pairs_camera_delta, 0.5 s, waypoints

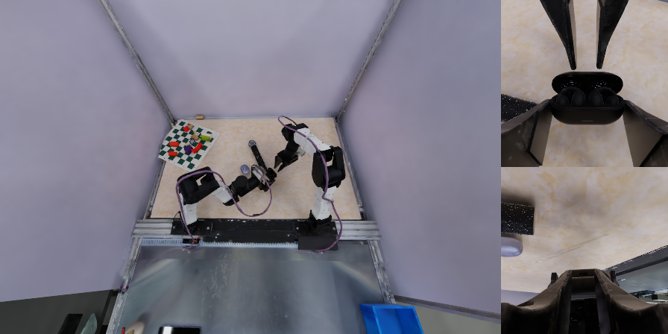R 149 5 981, -18 63 76, 60 68 -42, 23. L 98 45 972, 81 -50 32, 59 70 -41, 69. Camera 974, -4 -49 -87

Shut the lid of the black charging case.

R: position x=-2 y=+3 z=+2 rotation rx=-0.9 ry=-1.9 rz=+0.6 grip=-1 | L: position x=+0 y=+0 z=+0 rotation rx=-0.3 ry=+0.2 rz=+0.1 grip=-41
